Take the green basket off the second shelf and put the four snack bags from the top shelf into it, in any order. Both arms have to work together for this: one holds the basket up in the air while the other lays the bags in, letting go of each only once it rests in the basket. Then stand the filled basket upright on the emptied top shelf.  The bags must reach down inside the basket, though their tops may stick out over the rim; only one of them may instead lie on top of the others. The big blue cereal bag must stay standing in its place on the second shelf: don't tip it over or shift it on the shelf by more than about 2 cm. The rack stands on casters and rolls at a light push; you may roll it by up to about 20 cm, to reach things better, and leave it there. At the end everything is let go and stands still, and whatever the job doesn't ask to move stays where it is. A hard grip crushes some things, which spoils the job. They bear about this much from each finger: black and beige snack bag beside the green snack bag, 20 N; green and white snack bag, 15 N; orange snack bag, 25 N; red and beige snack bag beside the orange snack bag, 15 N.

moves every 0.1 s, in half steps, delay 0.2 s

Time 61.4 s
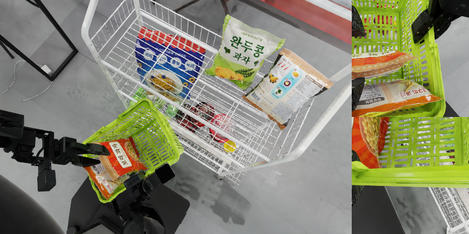C573 R472723256501597525556520420007e504621170 L435705270566575494429560463056e339592299

R521502498500480500495 L498468522514524509500
R522500500500480500495 L508482528516530510500
R521502498500480500495 L516486526517532511500
R522502500500480500495 L517486532517532511500
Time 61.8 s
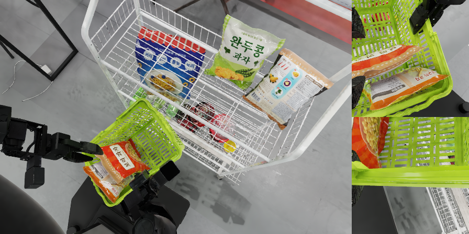C573 R476723257498597526565521427007e511620171 L432700272558581488419555481054e337586301

R521502498500480500495 L520486530516532510500
R523504497500480500495 L522488534519532510500
R522504495500480500495 L520488530519532510500
R524504494497480499495 L522486529518532509500
